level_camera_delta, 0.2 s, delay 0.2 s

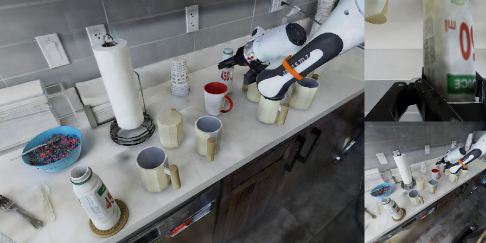R 167 397 832, -42 57 70, -86 0 -51, 55. Camera 521, -3 65 76, 100 5 0

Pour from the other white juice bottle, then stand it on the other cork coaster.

R498444487498503499460
